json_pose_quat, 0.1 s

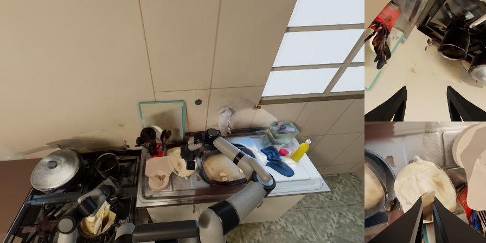R 408 -99 369, 0 17 -98, 8 98 17, 11. L 275 276 430, 71 1 -71, -40 83 -38, 47. Camera -129 -46 1221, 70 -4 -71, -8 -100 -2
{"right": {"position": [0.408, -0.099, 0.369], "rotation": [0.004, -0.039, -0.995, -0.087], "gripper": 0.011}, "left": {"position": [0.275, 0.276, 0.430], "rotation": [0.368, -0.271, 0.883, -0.105], "gripper": 0.047}}

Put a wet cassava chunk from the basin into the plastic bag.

{"right": {"position": [0.408, -0.074, 0.380], "rotation": [0.007, 0.044, -0.996, -0.079], "gripper": 0.000}, "left": {"position": [0.278, 0.269, 0.460], "rotation": [0.388, -0.256, 0.879, -0.111], "gripper": 0.048}}
